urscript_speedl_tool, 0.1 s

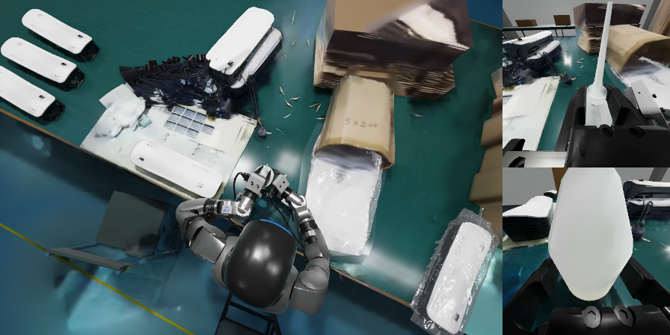R 50 870 215, -75 21 63, 64 1 76, 74. L 52 774 214, 48 22 85, 87 0 -49, 26. Camera 917, 0 96 28, 100 0 0

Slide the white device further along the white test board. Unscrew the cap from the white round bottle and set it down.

speedl(in_tool([0.001, -0.016, 0.007, 0.10, 0.00, -0.02]), a=5) # right
rq_move(149) # right
speedl(in_tool([0.042, 0.004, -0.001, -0.04, 0.04, -0.01]), a=5) # left
rq_move(255) # left
